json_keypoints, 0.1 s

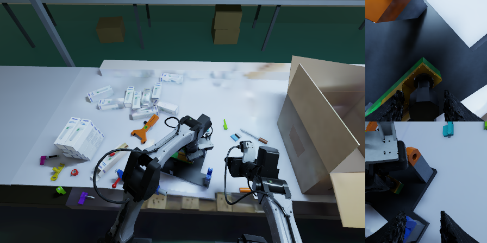R 303 -180 185, 67 42 -61, 26 -90 -34, 33. L 364 -25 94, 6 -1 -100, -90 -44 -5, 38. Camera -53 -8 872, 62 3 -78, 4 -100 -1
{"right": {"points": [223.1, -230.8, 258.8, 296.4, -155.9, 194.5, 310.2, -204.1, 176.2]}, "left": {"points": [356.9, -23.2, 213.7, 338.0, -37.3, 92.5, 390.4, -11.9, 95.4]}}

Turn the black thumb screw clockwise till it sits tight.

{"right": {"points": [223.1, -230.9, 258.6, 296.5, -156.3, 194.2, 310.1, -204.0, 176.1]}, "left": {"points": [358.1, -22.1, 216.8, 340.7, -37.3, 95.4, 392.2, -8.2, 98.9]}}
